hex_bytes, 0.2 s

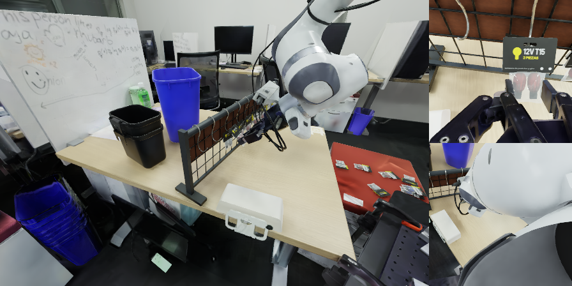R 98 310 507, -62 71 34, 48 0 88, 37. Camera 460, -1 54 84, 100 1 0

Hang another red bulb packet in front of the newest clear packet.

7ED8148767E18DD806B3F
